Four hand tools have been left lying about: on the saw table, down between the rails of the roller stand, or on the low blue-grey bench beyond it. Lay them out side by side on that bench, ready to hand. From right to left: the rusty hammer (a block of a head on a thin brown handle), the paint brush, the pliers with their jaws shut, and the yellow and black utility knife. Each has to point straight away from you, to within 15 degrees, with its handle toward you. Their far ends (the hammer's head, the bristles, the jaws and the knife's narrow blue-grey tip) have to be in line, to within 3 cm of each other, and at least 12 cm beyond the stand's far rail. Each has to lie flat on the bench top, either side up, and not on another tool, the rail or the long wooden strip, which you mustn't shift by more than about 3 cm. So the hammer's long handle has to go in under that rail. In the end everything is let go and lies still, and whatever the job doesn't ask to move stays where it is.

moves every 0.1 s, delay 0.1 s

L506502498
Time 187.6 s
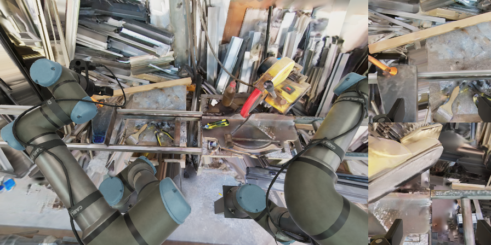C560 R671656364502588547600500496087 L405657375504588548600498495088

L511504497
L527510493
L539515490499499500500
L556521485
L564524483498499500500
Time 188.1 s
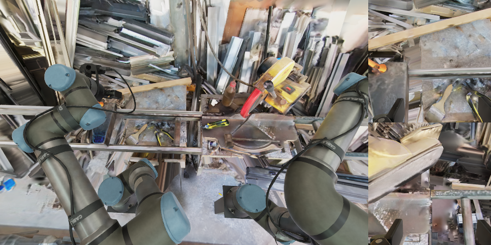C560 R671656364502588547600500496087 L419662372504588547600498496088

L570526482
L570526482499499500500
L570526481
L571526481499498499500
L571526481499498499487
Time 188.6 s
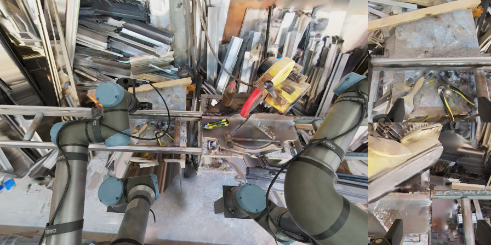C560 R671656364502588547600500496087 L451673365503589546600498497088

L571526482499498499487
L570527481499499500488
L570527482
L570527481
L571526482500499500500
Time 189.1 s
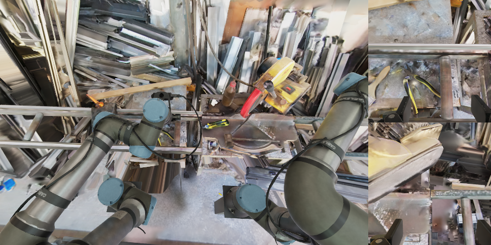C560 R671656364502588547600500496087 L483686358503590544600497499075

L571526481
L571526482499498499500
L570525482
L571525482
L571526481500499500500
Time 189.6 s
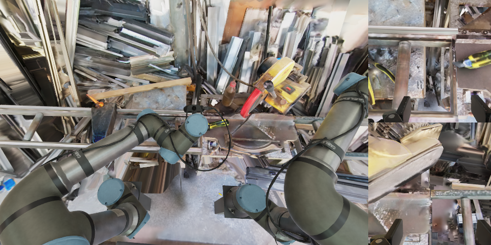C560 R671656364502588547600500496087 L516698350503590544600496501075

L571527482
L570528482499498500500
L570529483
L566531485
L563533488499499500500
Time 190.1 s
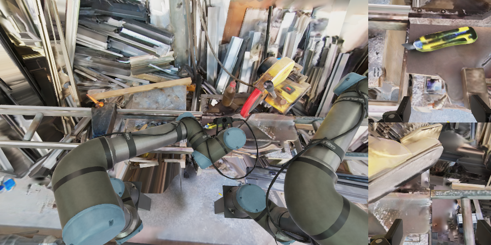C560 R671656364502588547600500496087 L548711344502590543600497504075

L548534495
L536535501
L517528505
L509521506
L501510504
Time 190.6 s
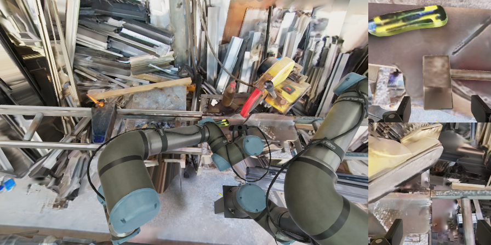C560 R671656364502588547600500496087 L563724344502591542600496504075

L500506502
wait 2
L499502502
L498503504500498500500
L499512508
L500520510
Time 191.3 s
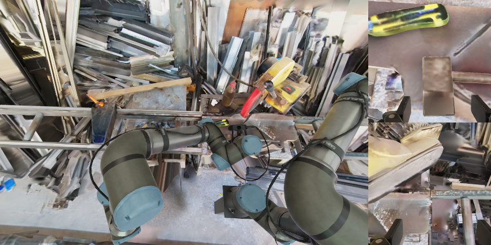C560 R671656364502588547600500496087 L562727346501591542600496506075

L501520510
L500515507
L500507503500500500460
L500503501500500500460
L500500500500500500460
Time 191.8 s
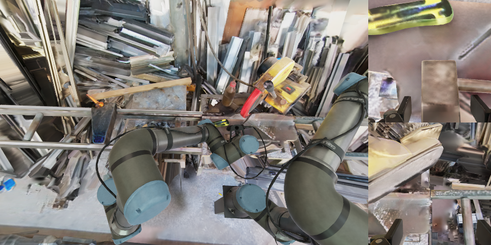C560 R671656364502588547600500496087 L562733348501591542600496506056

L500500500500500500460
L500499500500500500460
L500498500500500500460
L500495498500500500460
L500492496
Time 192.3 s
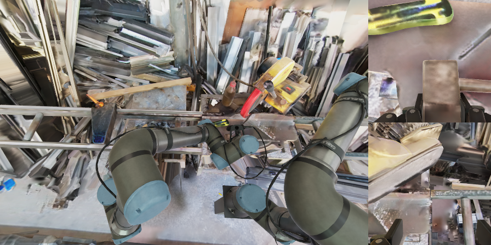C560 R671656364502588547600500496087 L562733348500591542600497506043

L500482492
L501474490
L501475491
L501481494
L501489497
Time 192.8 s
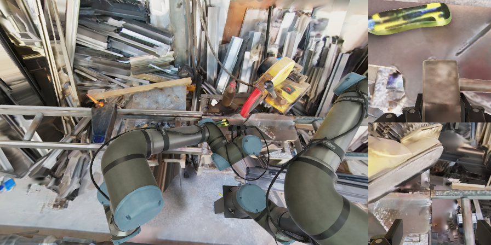C560 R671656364502588547600500496087 L562725345500591542600497506043

L501493499
L501497500
L501497500
L501497500
L501497500
L501497501
L501498500
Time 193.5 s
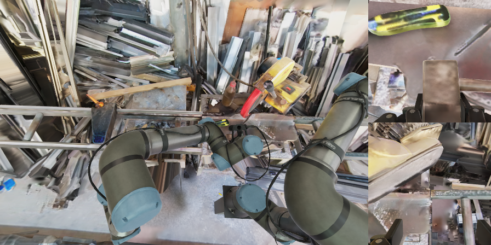C560 R671656364502588547600500496087 L562724344500591542600497506043

hold
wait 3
L494500503500502500490
L488500506500505500490
L472499516501510500490
L462498524501514500490
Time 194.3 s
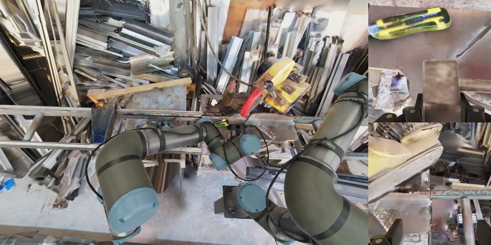C560 R671656364502588547600500496087 L558723346503590543600496500043

L454494542501517500490
L454491553500518500490
L458488565499517500490
L463488568498517501490
L469490572498517501490
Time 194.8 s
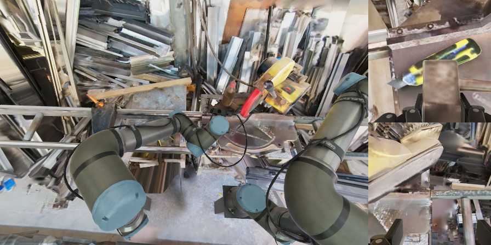C560 R671656364502588547600500496087 L538719370515591540596496473043

L470492573498517501490
L471497573498516501490
L471502573498516501490
L471506573498516500490
L471507573498516500490
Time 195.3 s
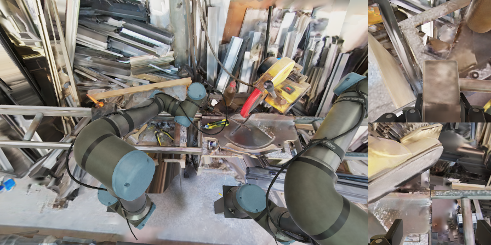C560 R671656364502588547600500496087 L525716400522591534587496451043

L471508573498515499490
L472508573498514499490
L472509573498512498490
L473509574498510497490
L473510573498510497490
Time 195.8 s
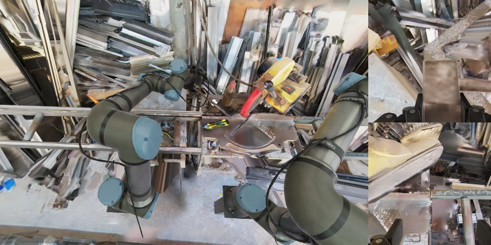C560 R671656364502588547600500496087 L510719436532592525573493432043

L473510574498511497490
L474512573500514498490
L473514573501516498490
L473519566507527501490
L472523561511536502490
